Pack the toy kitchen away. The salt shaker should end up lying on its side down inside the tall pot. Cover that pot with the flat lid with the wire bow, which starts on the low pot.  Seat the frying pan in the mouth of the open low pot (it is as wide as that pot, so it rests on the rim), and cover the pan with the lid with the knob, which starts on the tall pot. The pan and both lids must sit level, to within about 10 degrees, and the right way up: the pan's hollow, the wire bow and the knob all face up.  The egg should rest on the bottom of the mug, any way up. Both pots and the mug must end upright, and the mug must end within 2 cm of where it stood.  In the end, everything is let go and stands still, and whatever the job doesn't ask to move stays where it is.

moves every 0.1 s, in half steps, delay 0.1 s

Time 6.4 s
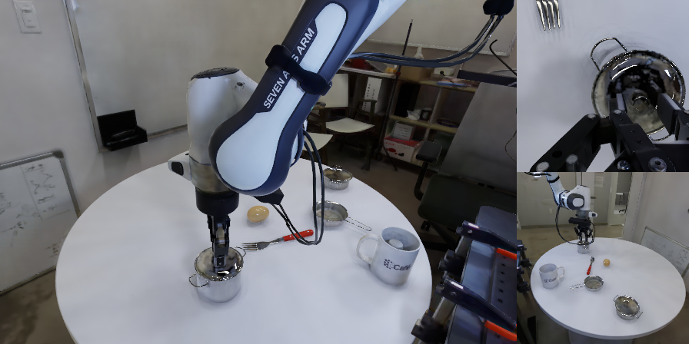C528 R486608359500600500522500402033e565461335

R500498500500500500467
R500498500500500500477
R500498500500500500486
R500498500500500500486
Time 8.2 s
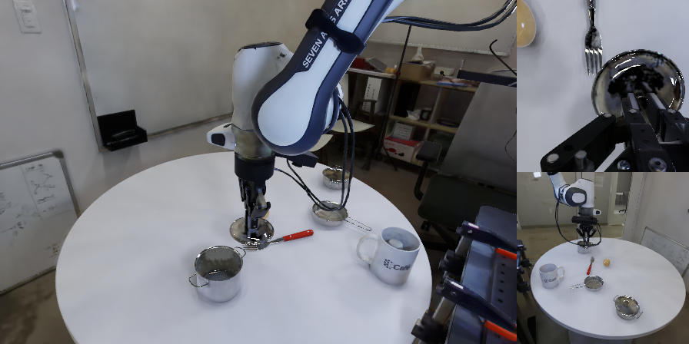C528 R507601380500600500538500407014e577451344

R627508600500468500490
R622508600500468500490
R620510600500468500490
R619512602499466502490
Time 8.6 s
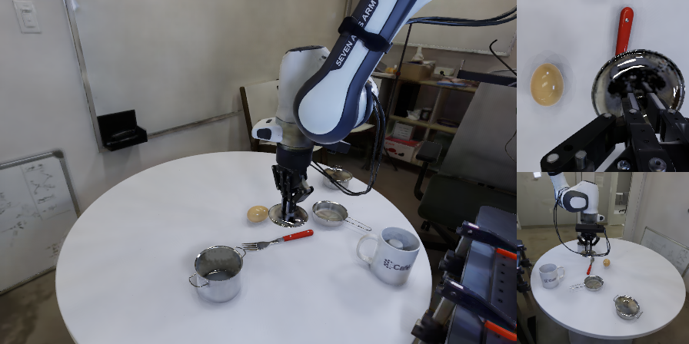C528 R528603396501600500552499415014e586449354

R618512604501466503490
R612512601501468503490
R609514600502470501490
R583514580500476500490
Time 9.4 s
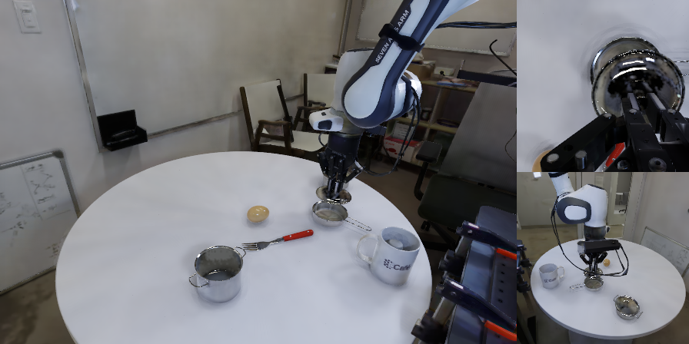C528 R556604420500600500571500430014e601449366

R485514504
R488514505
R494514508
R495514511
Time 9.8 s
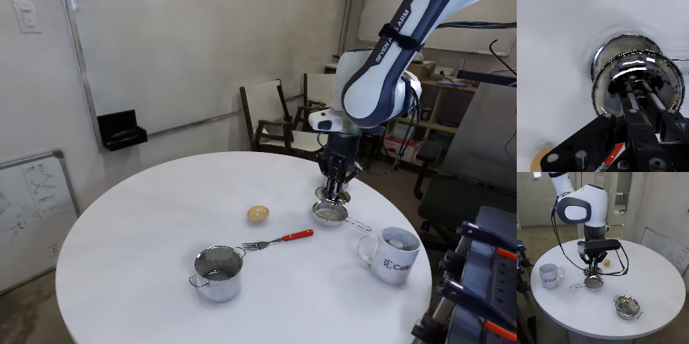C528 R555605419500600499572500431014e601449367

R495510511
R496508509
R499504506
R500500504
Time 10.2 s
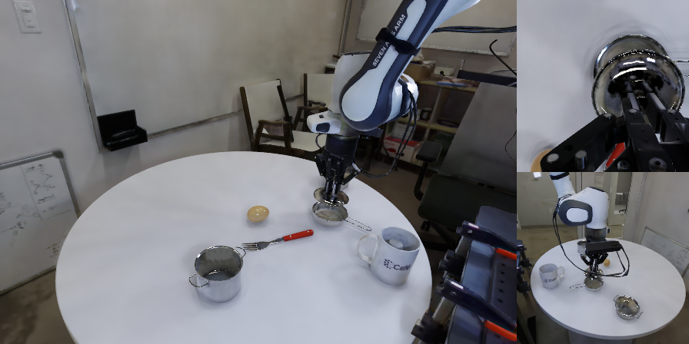C528 R554606421500600499572500431014e600451368

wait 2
R501496498
R502498496
R502498496
R502498496
R502498496
R502498496
R502498496
R505516503
R510536507
R512554508
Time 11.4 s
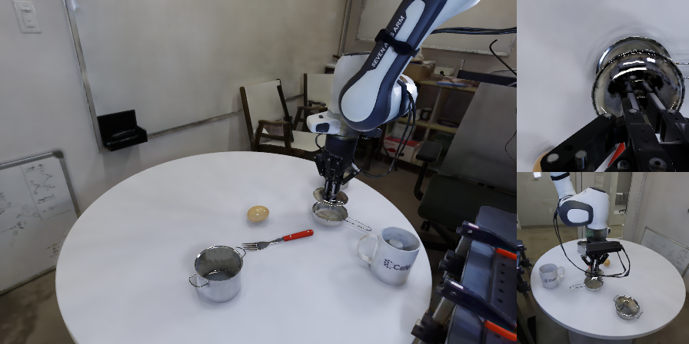C528 R555607421500600499572500431014e600452369

R511568510
R507568508
R503560508
R500542509
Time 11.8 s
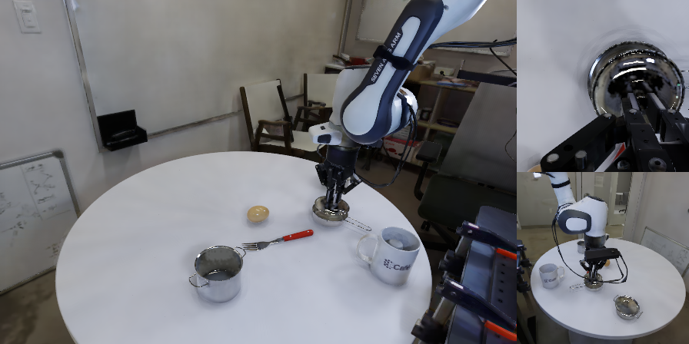C528 R557615420500600499572499431014e599456372

R498524513
R497512514
R499506515
R500506513
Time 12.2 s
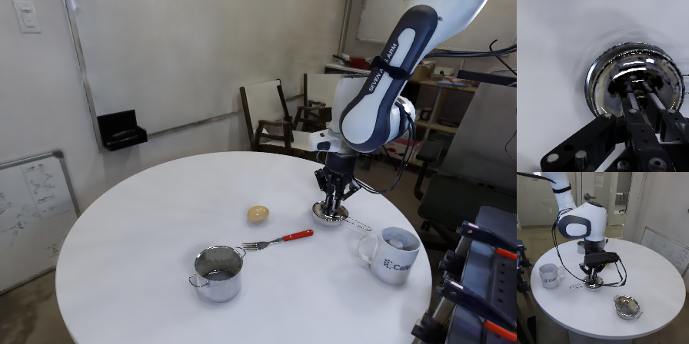C528 R556617420499600499572500431014e598458373

R501506512
R501506507
R500506504
R497506501
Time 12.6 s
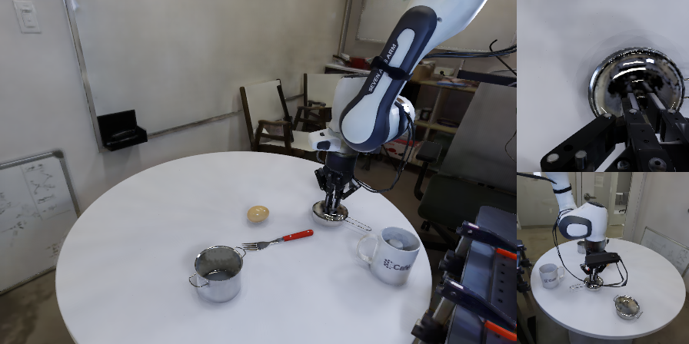C528 R557618421499600499572500430014e598459374

R497504501
hold
hold
hold
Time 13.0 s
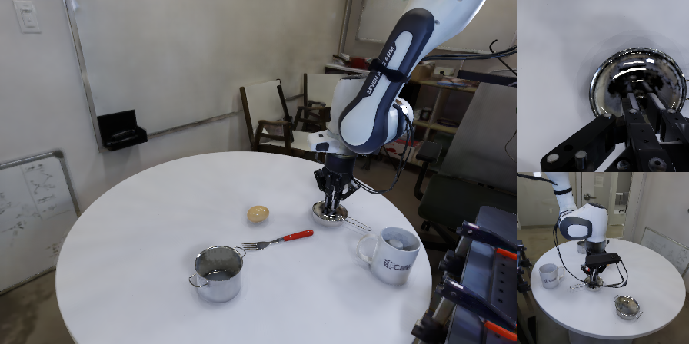C528 R556619421500600500572500431014e597460374

hold
hold
R501496498500500500523
R501496498500500500523
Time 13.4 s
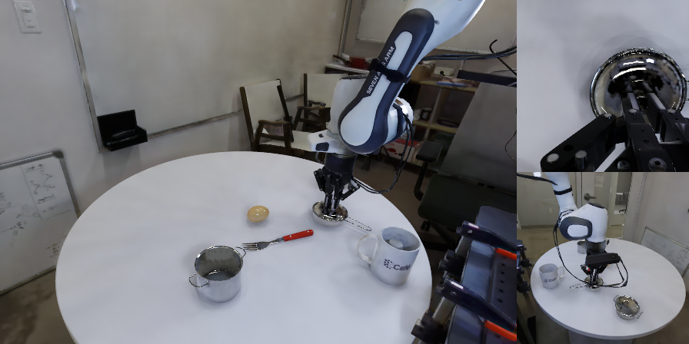C528 R556619422500600500572500431014e597459374

R511468483500500500522
R520440470500498500514
R531406448500488500505
R539378428500478500500
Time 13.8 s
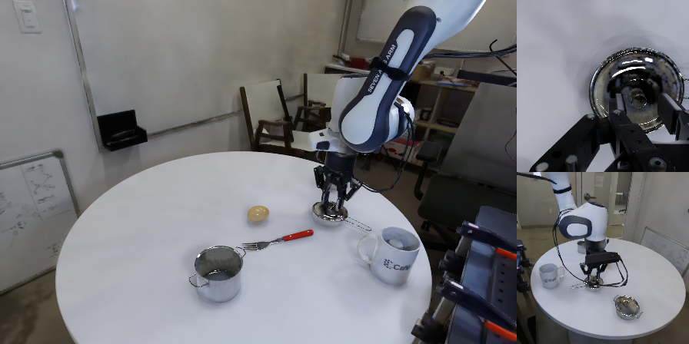C528 R557615421500600500572500431037e599455371

R550370400498466499500
R563372379498458499500
R580392359496452498500
R592412347496450498500
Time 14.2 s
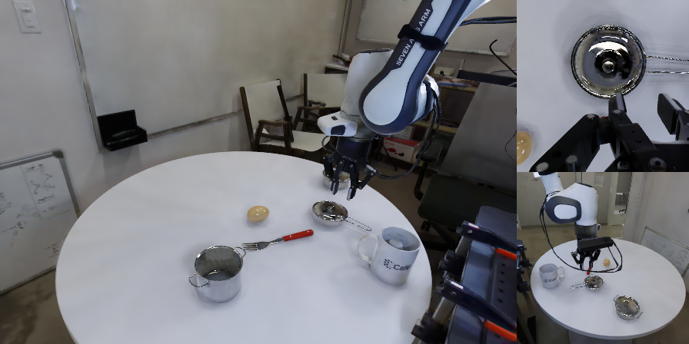C528 R561600408500600501583501444037e605443361

R600430342496446498500
R600442342498446499500
R592458356500450500500
R585472371502454501500
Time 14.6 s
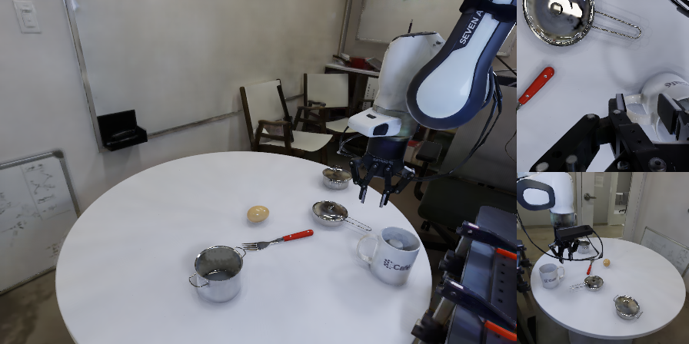C528 R573594387500600498594499466037e612432350

R564498409502464501500
R548522441502474501500
R530522471502486501500
R516516486500494500500
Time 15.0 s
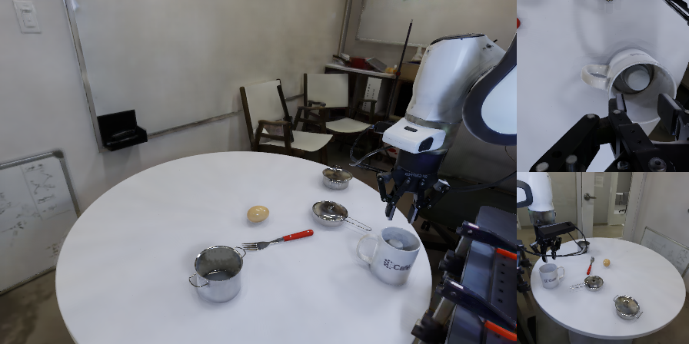C528 R580595376500600500598500480037e615430345

R504510491
R501504494
R502502496
hold
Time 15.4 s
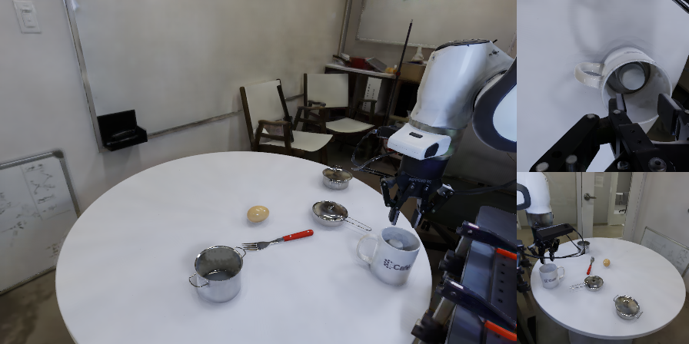C528 R581596375500600499598500481037e614430346

R502502496
R502502496
hold
hold
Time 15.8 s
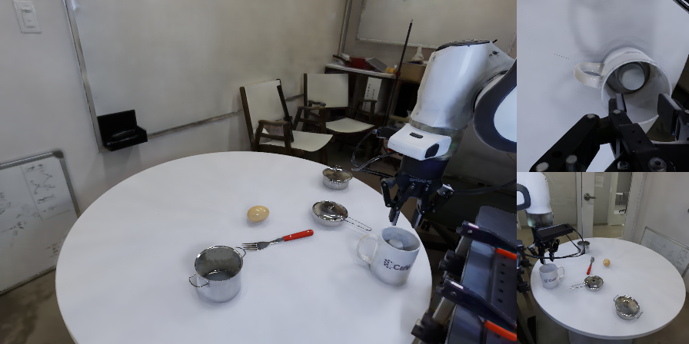C528 R581596375500600499598500482037e613430346

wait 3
R501500498502510501500
R500500500502522501500
R501500498500530500500
R499500497500534500500
R500500500500536500500
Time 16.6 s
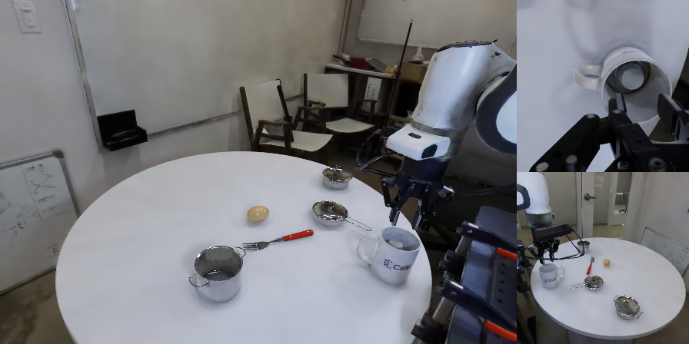C528 R581596375500600500595500470037e613430346

R500500500500538500500
R500500500500538500500
R500502500498540499500
R501502498498540499500
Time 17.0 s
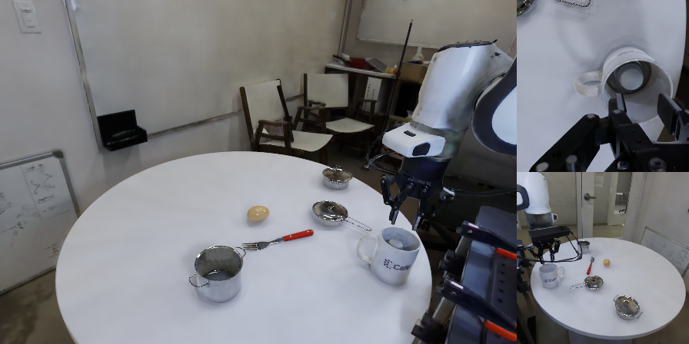C528 R581596375500600500588500453037e612430345

R501502498500540500500
R499502497500540500500
R499502497500538500500
R499502497500538500500
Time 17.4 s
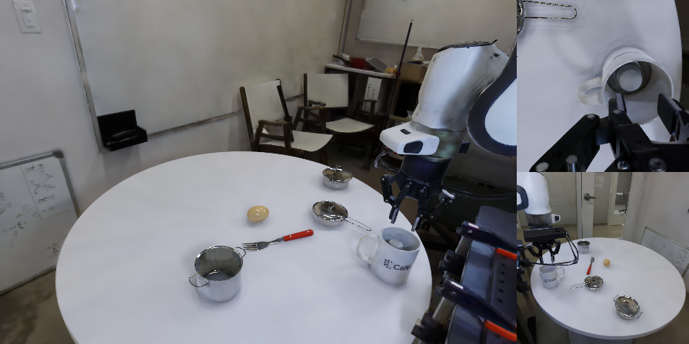C528 R581596375500600500577500436037e611431345

R501500498500540500500
R501500498498540499500
R501502498498540499500
R501502498500540500500
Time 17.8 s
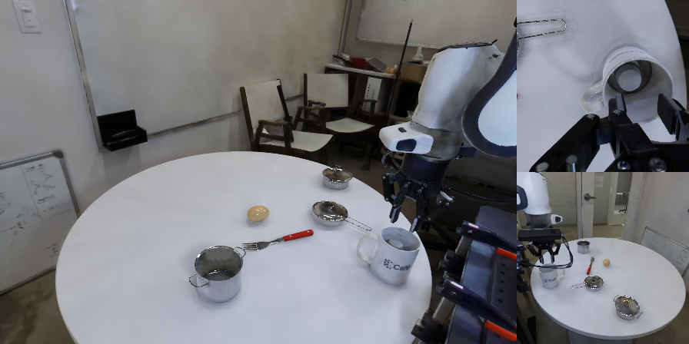C528 R581596375500600500563500422037e610431345

R499502497500538500500
R500502496500538500500
R499502497498538499500
R501502498498540499500
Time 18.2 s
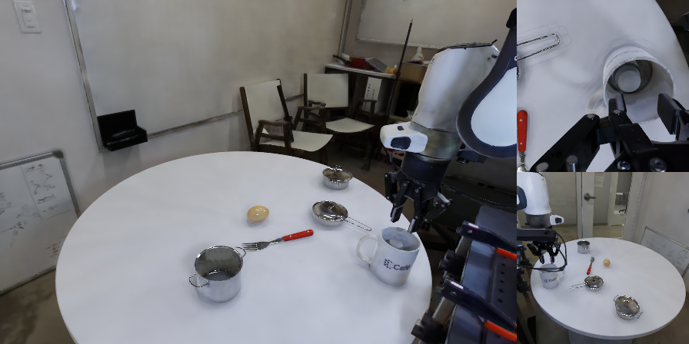C528 R581597375500600500547500412037e609431344

R501502498500540500500
R499502497500540500500
R498502495499538502500e499500502
R500502496499538502500
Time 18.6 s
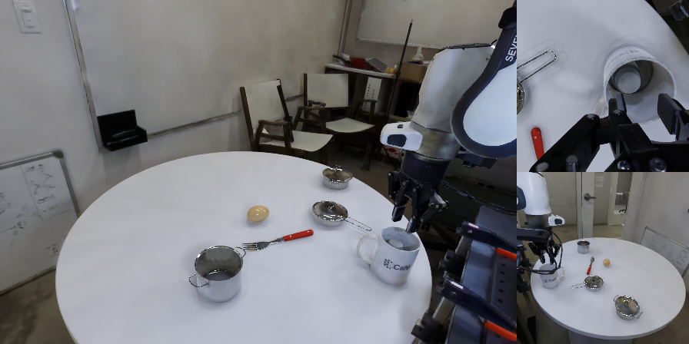C528 R581597375500600500529500404037e608431344

R502502496498540499500
R502502496498540499500
R499502497498540499500
R497502496497538501500
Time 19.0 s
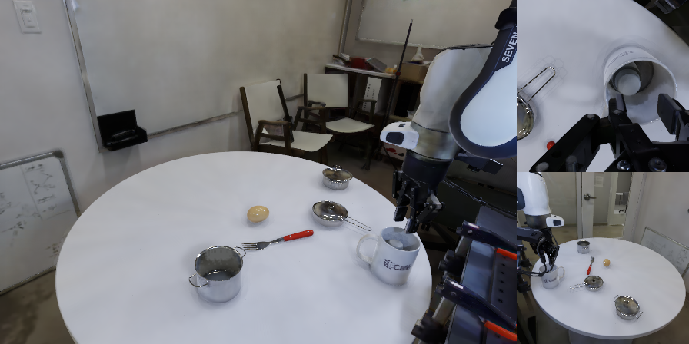C528 R582597375500600500510500401037e608431344

R496502494499538502500
R496502494499540502500
R498502495498540499500
R498502495498540499500
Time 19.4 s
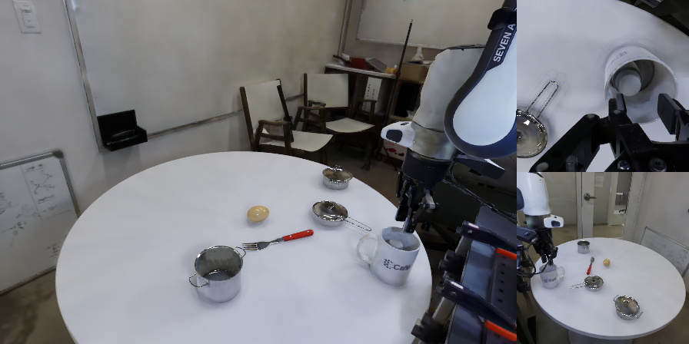C528 R582597375500600501490501400037e607431344

R496502494498538499500
R496502494498538499500
R496502496498538499500
R497504496498540499500
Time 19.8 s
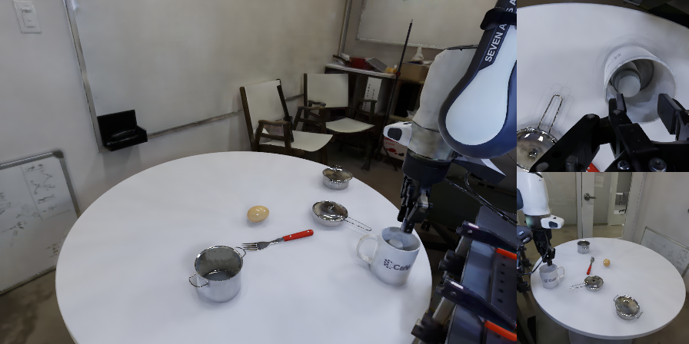C528 R582597375500600501472501404037e607431343

R497504496499540502500
R496504498499540502500
R496504496497538501500
R496504496497538501500
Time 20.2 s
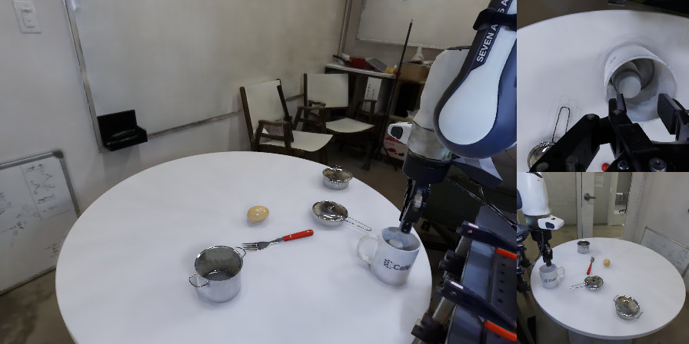C528 R582597375500600501454501411037e606431343

R495504497497538501500
R493504496497540501500
R493504496497540501500
R490504497498540499500
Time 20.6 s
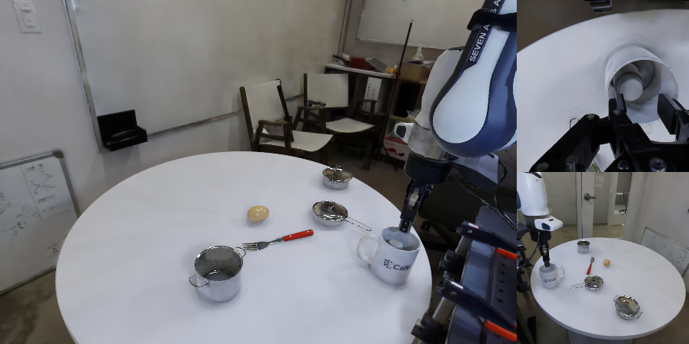C528 R583597375500600501437500422037e605431342

R488504496498538499500
R488504496498538499500
R490506497497538501500
R494506499497540501500
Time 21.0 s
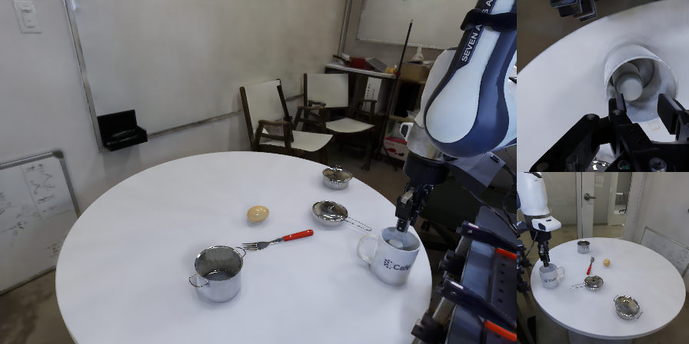C528 R582597375500600501424501435037e604431342

R494506499497540501500
R490506497497540501500
R489506495497538501500
R486506493497538501500
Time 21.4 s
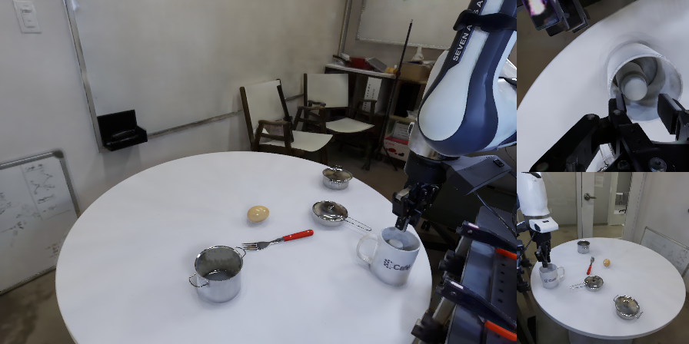C528 R583598376500600501412501452037e603432342

R486506493497538501500
R486506493497540501500
R487506494497540501500
R489506495497538501500
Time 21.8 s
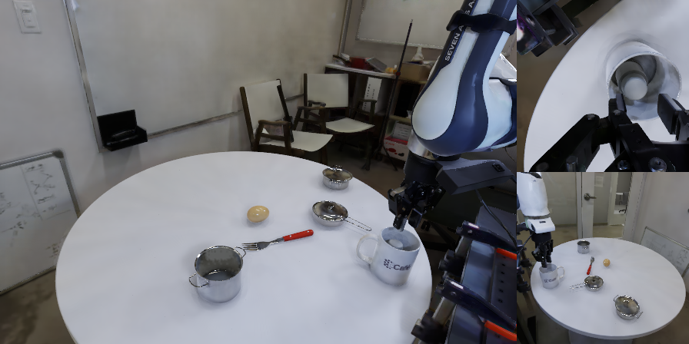C528 R583598375500600501405501470037e602432341

R489506495497538501500
R489506495497540501500
R489506495497540501500
R491506496497528501500
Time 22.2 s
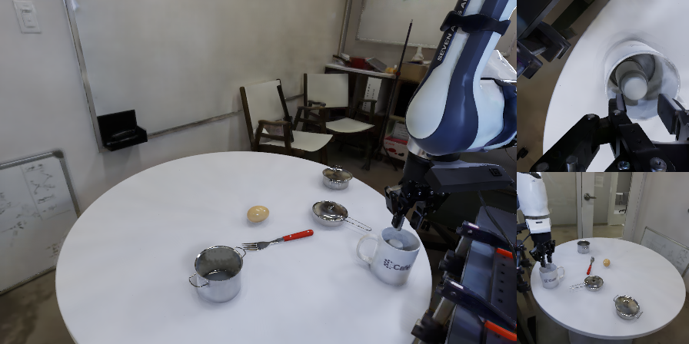C528 R582598375500600502401500489037e601432341

R491506496497518501500
R493506496497510501500
R493506496497506501500
R491506496
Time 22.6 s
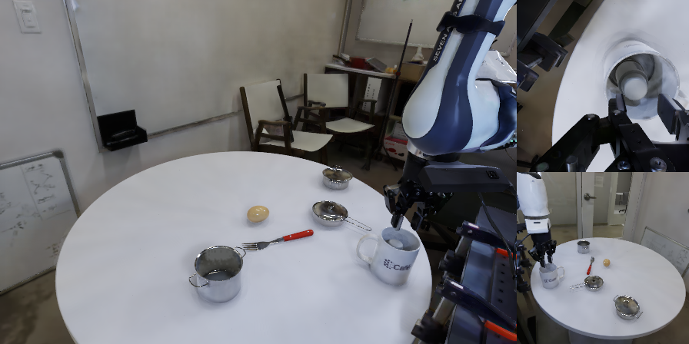C528 R583598375500600502400500495037e601432341

R491504496e487504498
R491504496e488504496
R490504493
R494504495
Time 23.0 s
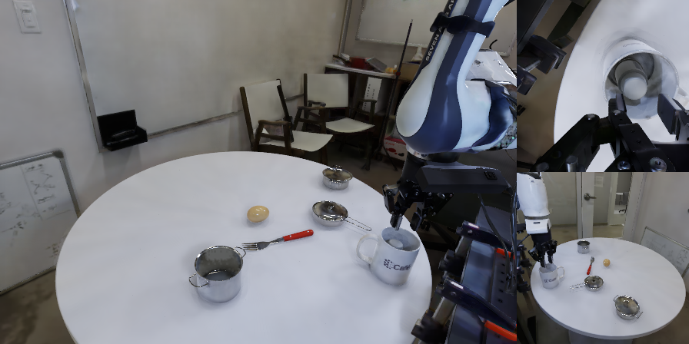C528 R582598375500600502400500498037e600433341

R498502495
hold
hold
hold
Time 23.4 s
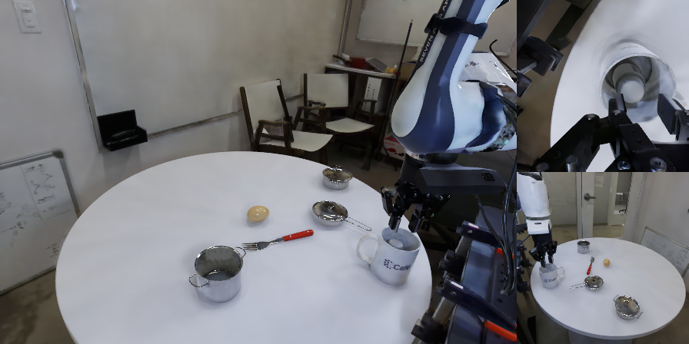C528 R581599375500600501400500496037e599433341

hold
hold
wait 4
R498510504
R497526505
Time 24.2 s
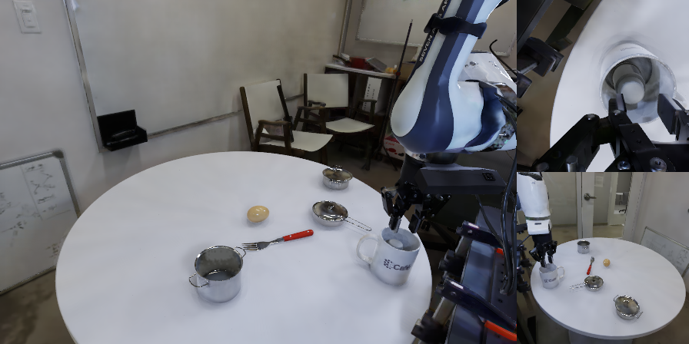C528 R581599374500600500400500496037e599434342

R497538505
R500550509
R504558509
R503562508
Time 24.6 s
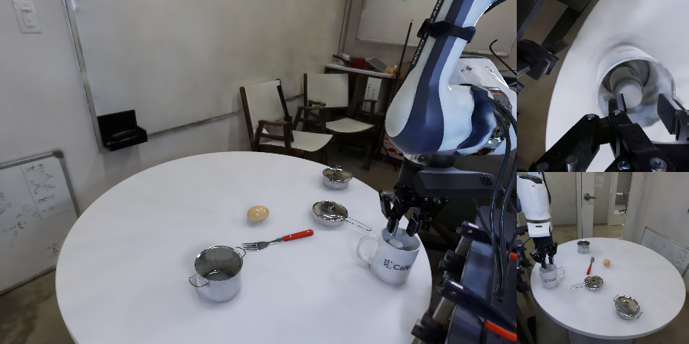C528 R581603374499600499400499496037e599437348

R503562504
R502560501
R500546500
R497532501
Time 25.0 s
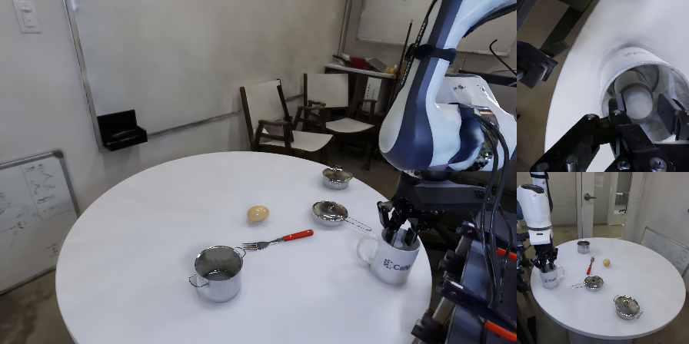C528 R582609374500600499400500497037e598442356

R496520504
R496512504
R496508504
R496506504
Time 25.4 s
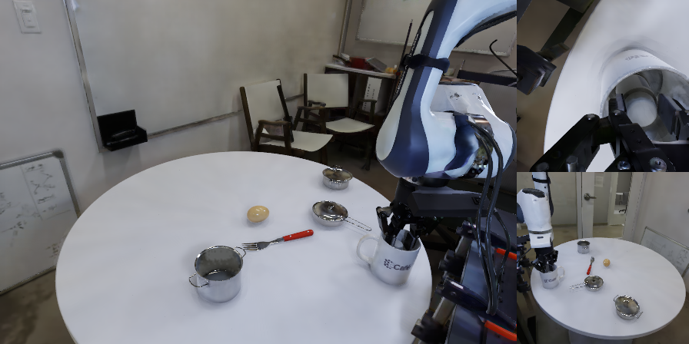C528 R582611374500600499400500497037e597445359

R497506501
R500506500
R499504497
hold
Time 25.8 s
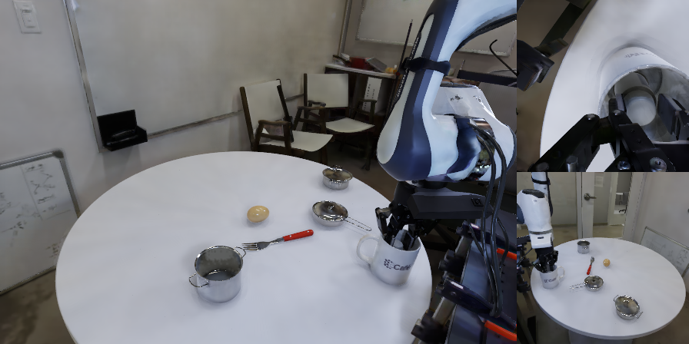C528 R582612375500600500400500495037e597446361

hold
hold
hold
hold
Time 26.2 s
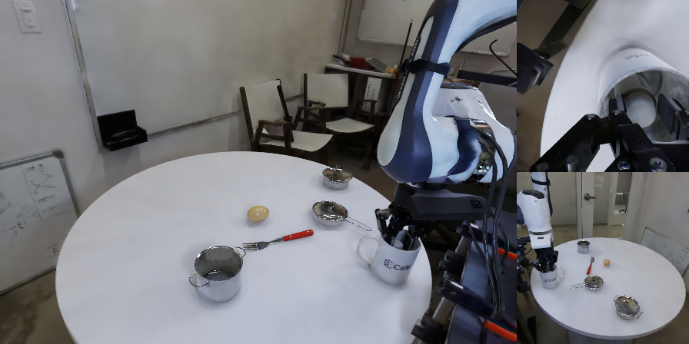C528 R582612374500600500400500496037e597446361

hold
R500498500500502500464
R500498500500502500464
R500498500500500500467
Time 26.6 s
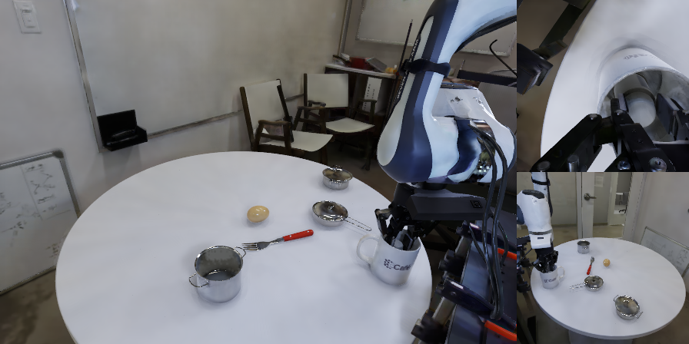C528 R581612375500600500400500497031e597446361

R500498500500500500470
R500498500500500500470
R500498500500500500470
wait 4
R507478486
R513456473
R516426468
R516400468
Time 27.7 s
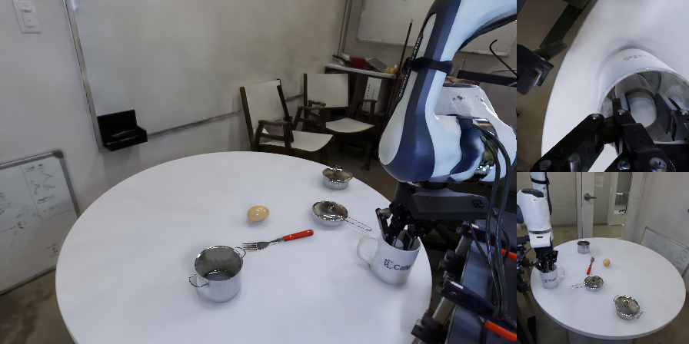C528 R582610373500600501400500497031e598443356

R509378473
R501362476
R494352472e709390361
R497348465494500504490e778410396
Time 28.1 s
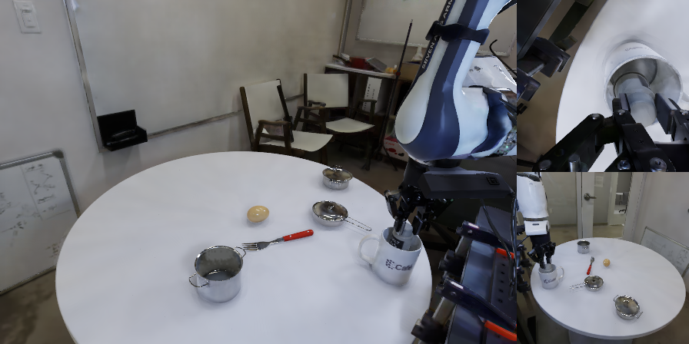C528 R582597375501600504400501496031e602432340

R484362470481500502490e762432437
R469372478473498500490e727450462
R440406472457492496490e614468474
R409444468444486496490e478500469
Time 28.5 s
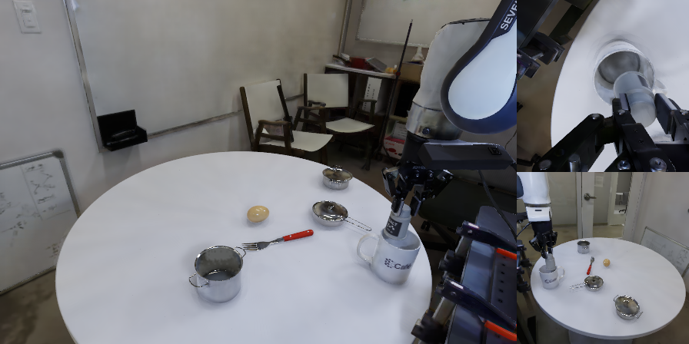C528 R579585374501600495400500494031e612426331

R379486473434480494490
R365526488435474492490e260582487
R364556508436470486490e218622504
R371580520440466481490
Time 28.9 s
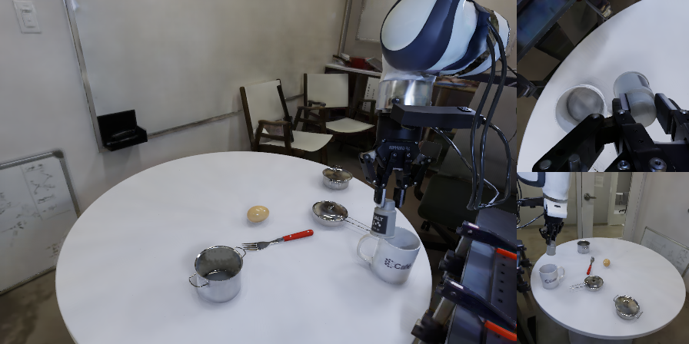C528 R560579367500592461401495488031e604430330

R378594519440466477490
R381598514436468477490
R380592511434472480490
R376586511431474481490
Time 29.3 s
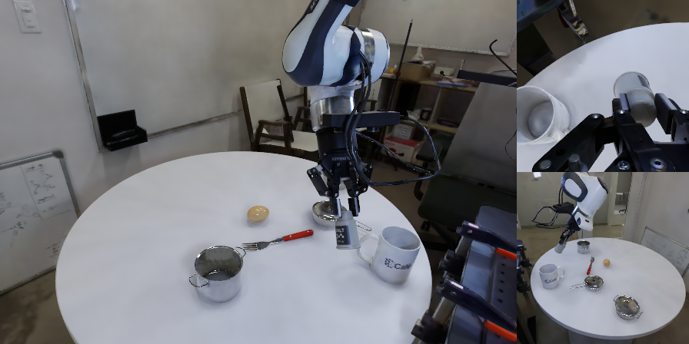C528 R543588366518575437403501474031e575451337

R385592514439478483490
R394600514447480485490
R417610519464486491490
R434612520479490496490
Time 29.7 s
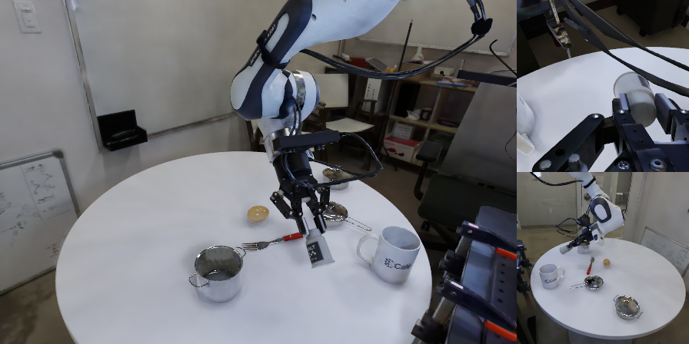C528 R531601365530554422406501465031e563478350

R459588515489494499490
R480566504492498498490
R488538501494500499490
R489516499494502499490
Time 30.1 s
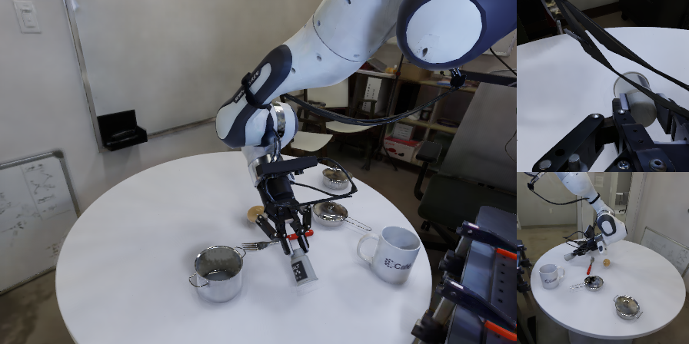C528 R527613367533552422408501461031e561495355

R489502499494504499490
R490498497494504499490
R490498497494504499490
R494500495494504499490
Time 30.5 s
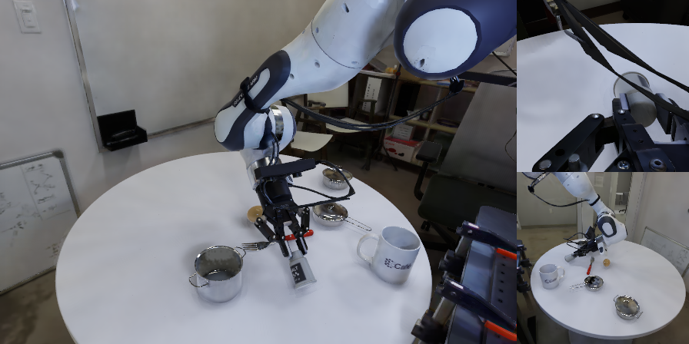C528 R527613367533552421408501461031e561497355

R496504496496504500490
R497506496
R499504497
hold
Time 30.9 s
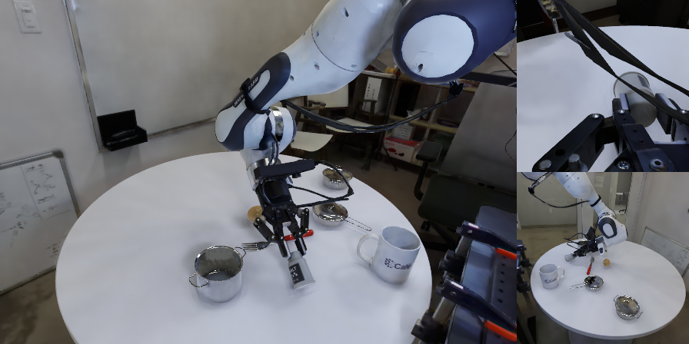C528 R526614367532550420407500463031e562498356

hold
hold
hold
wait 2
R502496501500500500538
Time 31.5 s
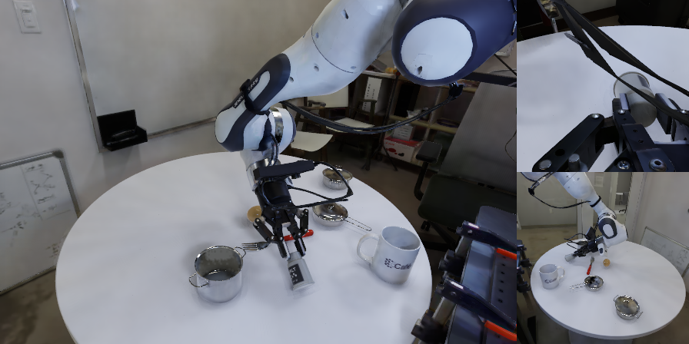C528 R526614367532550420407500463031e562499356

R502496501500500500538
R503496499508500502537
R504494497515500505529
R504502497539500515520
